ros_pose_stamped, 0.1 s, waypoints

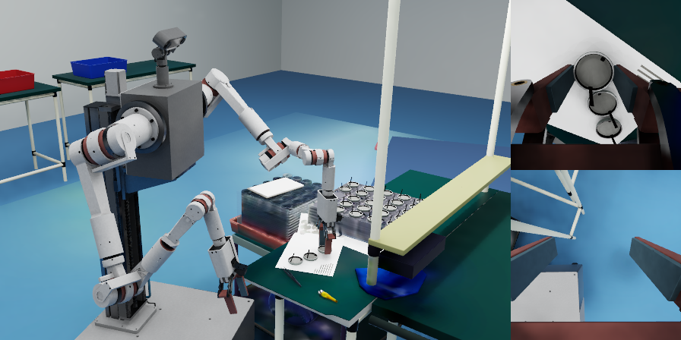R 454 -399 28, 28 1 -96, -2 -100 -2, 78. L 614 2 30, 0 -1 -100, 52 -85 1, 47. Base. Camera 896 -1636 902, -29 89 -34, 95 30 0
right_pose: {position: {x: 0.4544, y: -0.3988, z: 0.0277}, orientation: {x: -0.990, y: 0.012, z: -0.141, w: 0.007}}
right_gripper: {position: 0.0782}
left_pose: {position: {x: 0.6138, y: 0.0015, z: 0.0298}, orientation: {x: 0.962, y: 0.273, z: -0.002, w: 0.003}}
left_gripper: {position: 0.0467}
base: {forward: 0.0000, left: 0.0000, turn_left: 0.000}

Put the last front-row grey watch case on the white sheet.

right_pose: {position: {x: 0.4549, y: -0.3990, z: 0.0283}, orientation: {x: -0.990, y: 0.012, z: -0.142, w: 0.007}}
left_pose: {position: {x: 0.6147, y: 0.0017, z: 0.0183}, orientation: {x: 0.961, y: 0.276, z: -0.003, w: 0.005}}
left_gripper: {position: 0.0275}
base: {forward: 0.0000, left: 0.0000, turn_left: 0.001}
